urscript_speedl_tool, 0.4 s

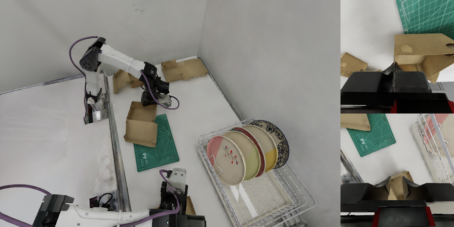R 17 666 65, 13 73 68, 99 -4 -15, 35. L -143 745 537, -7 100 2, -11 1 -99, 2. Camera 825, 0 84 54, 100 0 0

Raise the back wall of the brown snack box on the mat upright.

speedl(in_tool([-0.002, -0.003, 0.000, 0.00, 0.00, 0.00]), a=5) # right
rq_move(152) # right
speedl(in_tool([0.000, -0.069, -0.003, 0.01, -0.03, 0.66]), a=5) # left
rq_move(255) # left
